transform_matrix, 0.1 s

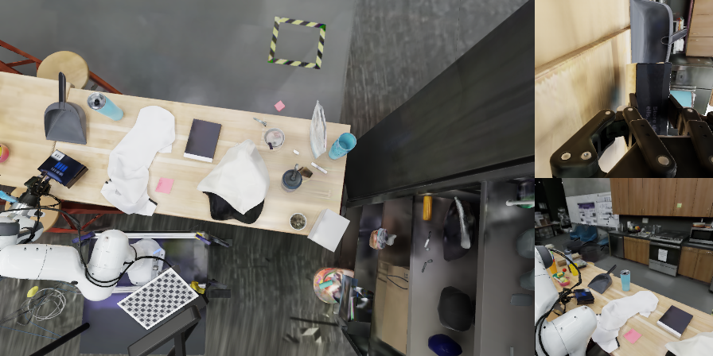R 397 476 69, 91 -30 -30, 27 -13 95, 38. Camera 158 -611 1397, 14 0 -99, -4 -100 -1
matrix: 0.324 0.274 0.905 0.397 0.945 -0.127 -0.300 0.476 0.033 0.953 -0.300 0.069; gripper: 0.038

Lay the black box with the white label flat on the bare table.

matrix: 0.324 0.264 0.908 0.400 0.944 -0.152 -0.293 0.477 0.060 0.952 -0.299 0.053; gripper: 0.000
